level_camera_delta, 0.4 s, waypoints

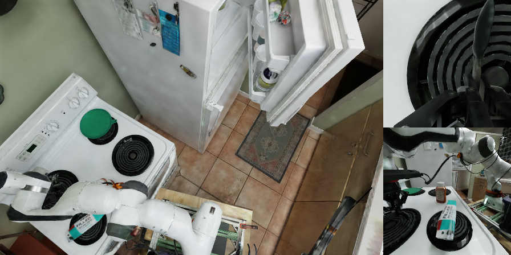R -701 1111 56, 4 100 -6, -89 1 -45, 9. Camera 1159, 0 94 35, 100 0 0

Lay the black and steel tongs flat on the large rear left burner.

R492518493500501501491
